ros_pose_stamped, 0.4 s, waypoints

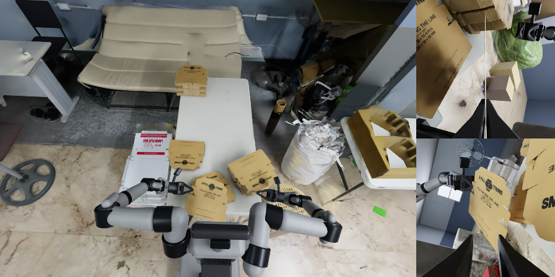R 289 -253 200, 19 98 -4, 35 -11 -93, 25. L 293 126 217, 6 -91 -41, -30 -41 86, 1. Camera -122 47 1384, 54 -1 -84, 2 -100 2
right_pose: {position: {x: 0.2892, y: -0.2531, z: 0.1999}, orientation: {x: -0.719, y: -0.064, z: -0.191, w: 0.665}}
right_gripper: {position: 0.0247}
left_pose: {position: {x: 0.2927, y: 0.1263, z: 0.2167}, orientation: {x: 0.832, y: -0.111, z: 0.107, w: 0.533}}
left_gripper: {position: 0.0013}

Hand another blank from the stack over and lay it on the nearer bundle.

right_pose: {position: {x: 0.2985, y: -0.3287, z: 0.1719}, orientation: {x: -0.679, y: 0.182, z: -0.251, w: 0.666}}
right_gripper: {position: 0.0300}
left_pose: {position: {x: 0.3361, y: 0.1109, z: 0.1815}, orientation: {x: 0.808, y: 0.143, z: 0.161, w: 0.549}}
left_gripper: {position: 0.0000}
